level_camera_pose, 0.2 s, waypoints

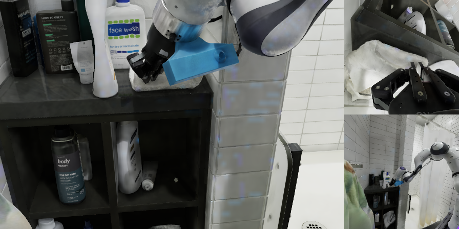R -49 284 694, -33 79 51, -83 2 -56, 12. Camera 599, 0 47 88, 100 0 0
R488571423467579551417502444012

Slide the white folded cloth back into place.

R490574419464581547420500441012
